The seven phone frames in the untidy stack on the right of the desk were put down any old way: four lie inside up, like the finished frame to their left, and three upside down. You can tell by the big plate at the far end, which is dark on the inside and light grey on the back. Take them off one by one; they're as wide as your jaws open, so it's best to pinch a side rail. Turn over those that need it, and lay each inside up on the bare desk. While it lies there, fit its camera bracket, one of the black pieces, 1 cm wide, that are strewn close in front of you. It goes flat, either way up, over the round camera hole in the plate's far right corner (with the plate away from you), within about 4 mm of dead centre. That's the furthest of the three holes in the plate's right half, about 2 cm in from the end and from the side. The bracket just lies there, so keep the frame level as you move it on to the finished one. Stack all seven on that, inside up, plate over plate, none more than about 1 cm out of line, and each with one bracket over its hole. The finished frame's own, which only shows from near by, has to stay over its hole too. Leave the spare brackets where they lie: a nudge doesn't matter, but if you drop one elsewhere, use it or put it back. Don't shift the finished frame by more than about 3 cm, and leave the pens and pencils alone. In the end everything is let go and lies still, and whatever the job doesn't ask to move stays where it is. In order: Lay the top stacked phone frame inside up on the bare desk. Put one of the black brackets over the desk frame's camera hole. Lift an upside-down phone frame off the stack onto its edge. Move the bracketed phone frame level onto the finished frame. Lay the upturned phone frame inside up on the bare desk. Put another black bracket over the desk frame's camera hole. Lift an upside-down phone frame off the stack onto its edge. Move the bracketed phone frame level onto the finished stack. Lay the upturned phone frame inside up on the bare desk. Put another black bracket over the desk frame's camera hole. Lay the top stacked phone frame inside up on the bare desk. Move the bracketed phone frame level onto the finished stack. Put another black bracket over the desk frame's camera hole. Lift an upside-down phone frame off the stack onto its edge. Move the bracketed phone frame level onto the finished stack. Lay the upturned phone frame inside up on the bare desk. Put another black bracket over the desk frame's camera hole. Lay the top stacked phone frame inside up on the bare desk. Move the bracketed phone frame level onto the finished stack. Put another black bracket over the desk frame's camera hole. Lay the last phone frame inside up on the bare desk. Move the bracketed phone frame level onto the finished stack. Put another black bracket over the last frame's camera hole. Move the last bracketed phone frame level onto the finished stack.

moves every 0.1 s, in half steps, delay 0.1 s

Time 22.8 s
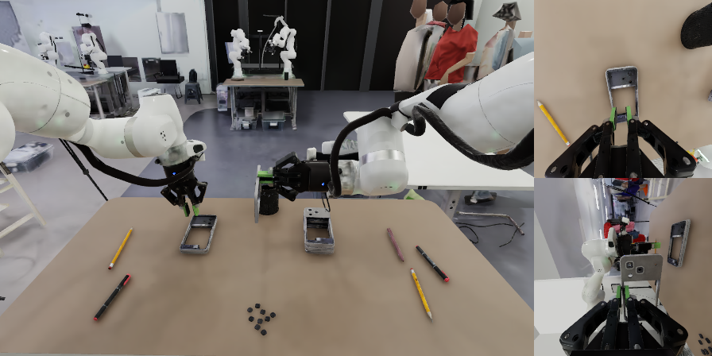C527 R493584422400500501500600499005e598520328 L444624440519598500598481499018e401522330

L549478477502500452500
L553472476502500452500
L553472476501500450500
L549474477501500450500
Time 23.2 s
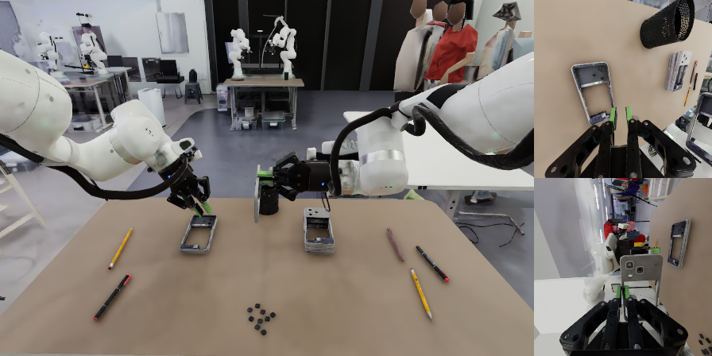C527 R493584422400500501500600499005e598520328 L455620435552585500585448499018e396520327

L551472477500500452500
L551470477500500452500
L552472479502500452500
L550474479501500450500
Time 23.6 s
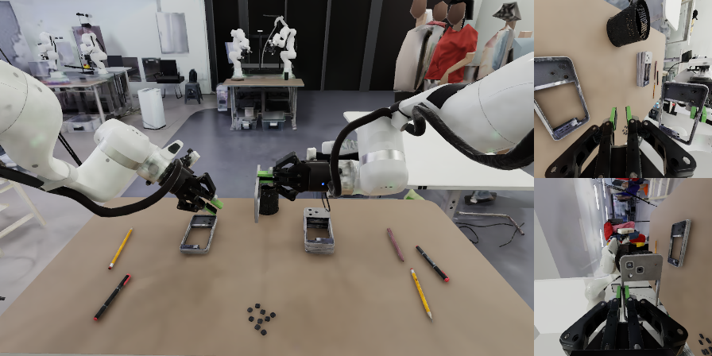C527 R493584422400500501500600499005e598520328 L467613430581558499558419500018e392520327

L548474480500500452500
L548472480500500452500
L548472480500500452500
L544474480501500454500
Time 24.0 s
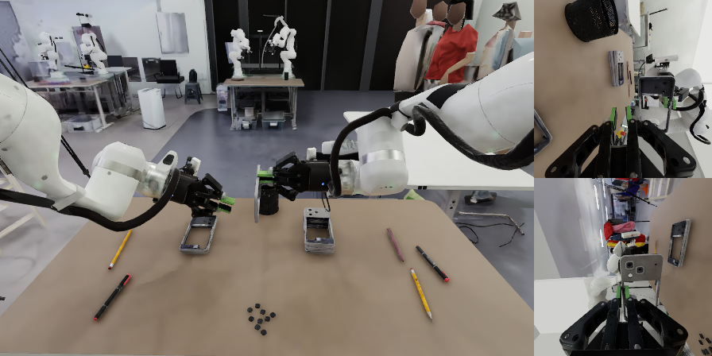C527 R493584422400500501500600499005e598520328 L476608426595531499531405500018e388522330

L541476483500498459500
L530482488500498470500
L524486490502498478500
L511490495501500487500
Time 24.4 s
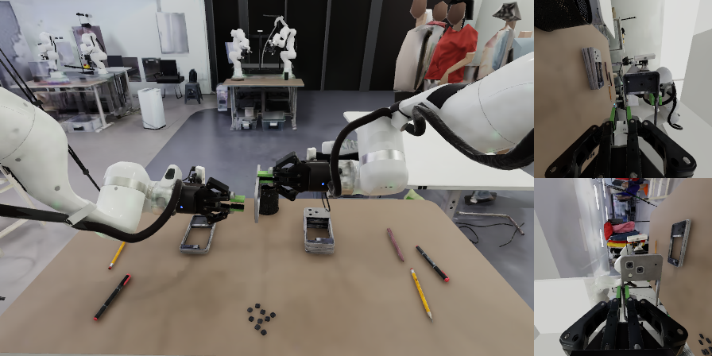C527 R493584422400500501500600499005e598520328 L483604423600506499506400500018e385526334

L507494497501500491500
hold
hold
hold
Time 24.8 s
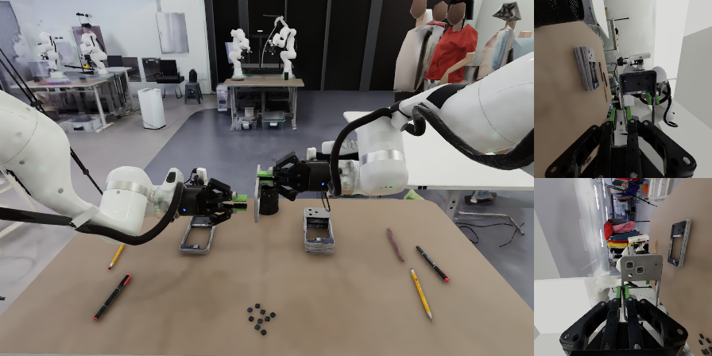C527 R493584422400500501500600499005e598520328 L485603422600500499500400500018e385528336

hold
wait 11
L517498499499500498500
L533496497497500497500
L539498499
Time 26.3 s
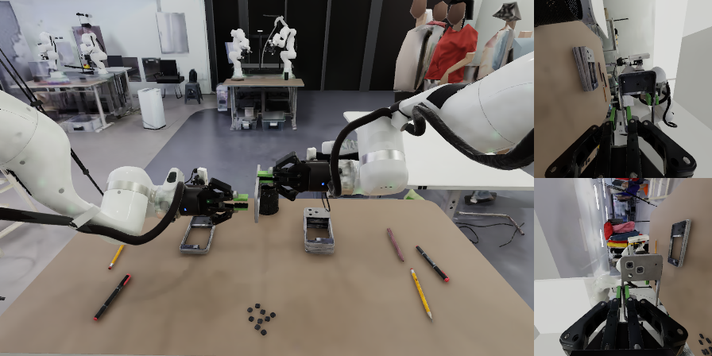C527 R493584422400500501500600499005e598520328 L486602422600499499499400500018e385528336

L529498503
L515498505
L510500502
R500500500501500502514 L505502502500500500482
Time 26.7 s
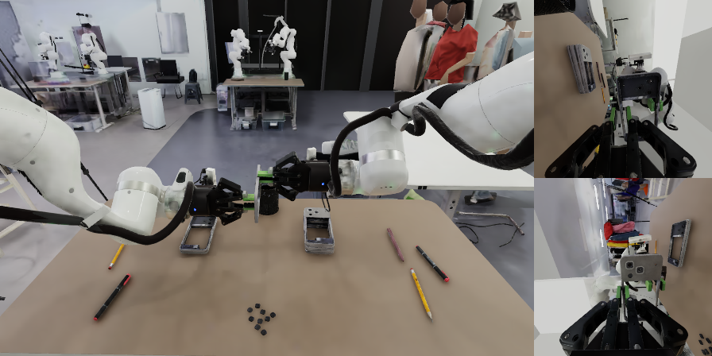C527 R493584422400500501500600499005e598520328 L492602422600499499499400501018e386529337

R500500500501500502511 L503500501500500500482
R503502501500500500511 L501500502500500500485
R506502500 L501500502500500500493
R522502500 L501500502500500500495
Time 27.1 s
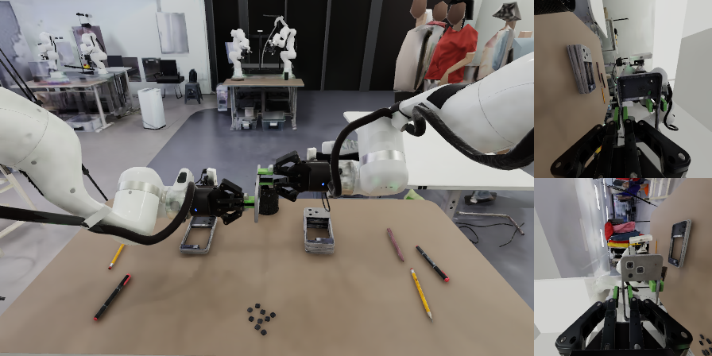C527 R493584422400500501500600499017e599519328 L492602422600499499499400501005e387529337

R534500499 L503500501500500500495
R550510496504496488500 L503500501500500500495
R556520494506492478500
R539532495508490462500 L478504500500500504495
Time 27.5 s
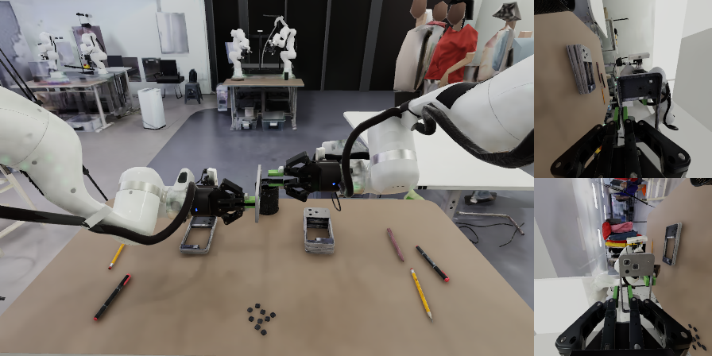C527 R502586422400508499508600502017e599518326 L492602422600499499499400501005e386528336

R521540498509488455500 L458506498499500509495
R506544500512488450500 L464516491500500526495
R508542499511488452500 L487522484499500539495
R517546499511490452500 L508530482499500550495
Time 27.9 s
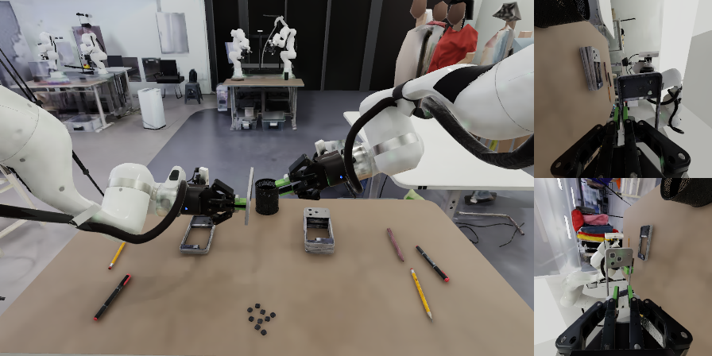C527 R506594422407537493536593510017e597516323 L486605422599511500511401501005e387525333

R515546500510488450500 L504532483499500550495
R513544499512488450500 L492536486499498550495
R514544496512488450500 L492536486499498550495
R513546484511490452500 L496534484498498553495
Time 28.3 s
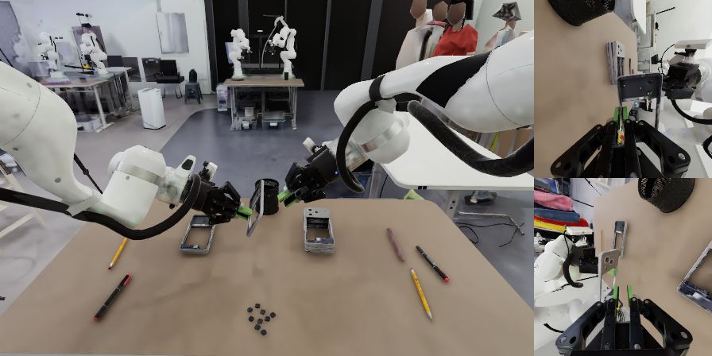C527 R509603421426567490564573522017e593516322 L487612419589545501545411501005e395518324

R510546472511490452500 L495534487498500553495
R501548445512488450500 L491534489500500552495
R497550425513488449500 L491534489500498552495
R486548400512490456500 L493532488500498552495
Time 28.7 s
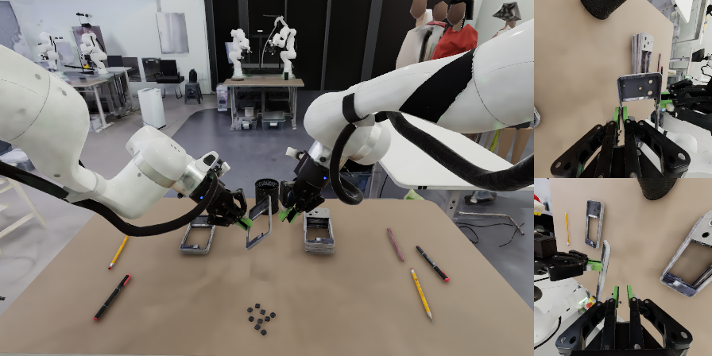C527 R510613413455589491583545534017e588514317 L486619417567574501574433502005e402516320

R484546388510494461500 L490532487498498553495
R481540380509494468500 L490532491498496553495
R473534377509494475500 L492530492500496552495
R469530374507496480500 L498530494502496551495
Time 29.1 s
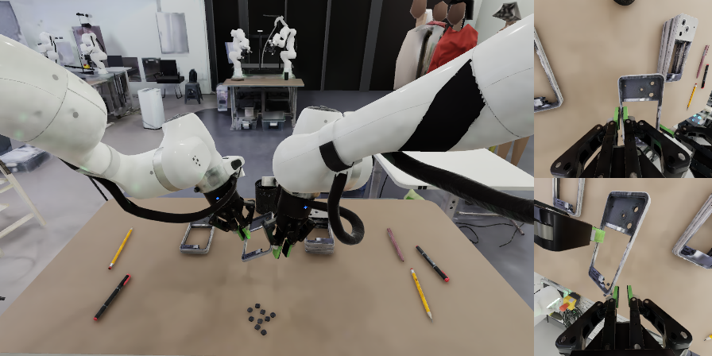C527 R506622389480598495589520541016e585509306 L484625414535594501594465503005e407516319

R475530376507496480500 L492530492500498552495
R477528388507496480500 L488542498500498541495
R477528393507496480500 L494554500500498530495
R483532427505498487500 L494554500501498513495
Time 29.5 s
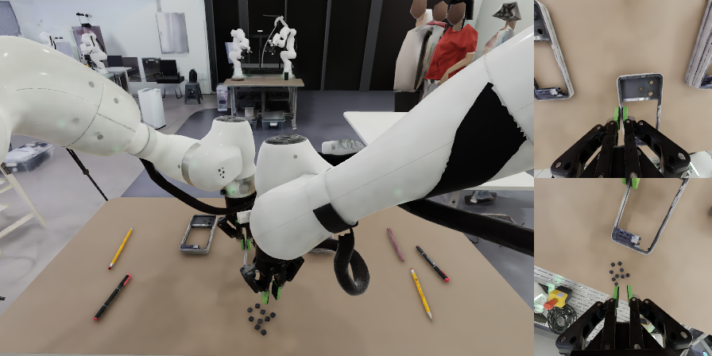C527 R499629361497600499589503545016e583507296 L484635412502600501600498504005e414520323

R491536456503500492500 L494536502
R501532491 L497514503
R497526499 L496514500
R498508501 L500510500
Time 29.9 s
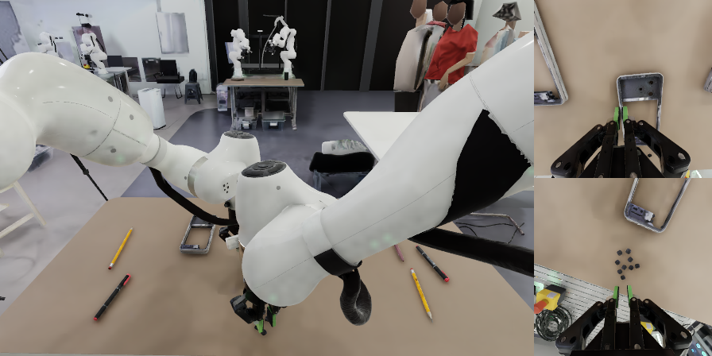C527 R498634355500600500589500545016e581507296 L483640412501600502600499505005e416523326

L498506501
hold
hold
hold
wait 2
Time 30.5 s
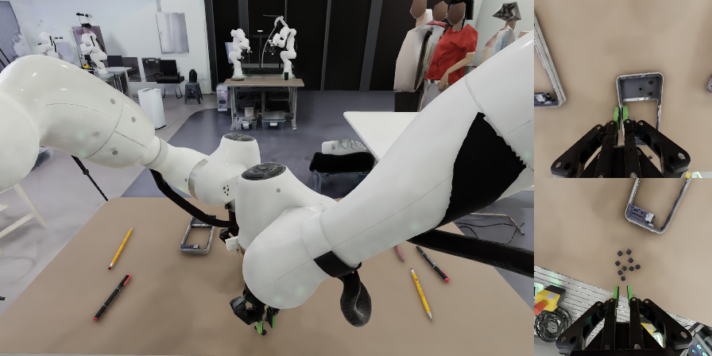C527 R498635355500600500589500545016e581508297 L483642412501600502600499505005e417523326

hold
hold
R501518502 L500500500501500502514
R501534502 L500500500501500502513
R499538503 L500500500498500501512
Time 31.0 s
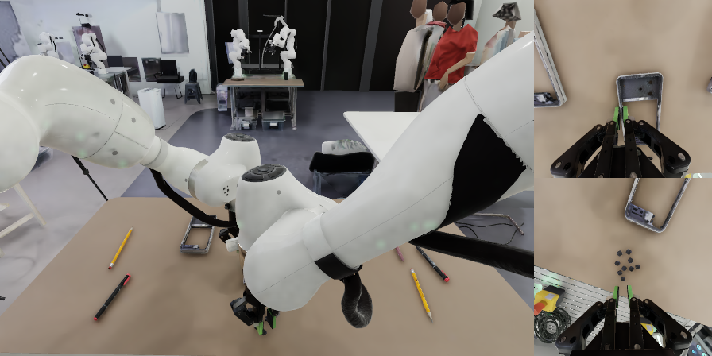C527 R498637355501600500589499545016e581508297 L483642412500600502600500505009e417523326

R497530503
R499516503 L497476503501502502500
R498514501 L499456503506502504500
R498510501 L462450522504502505500
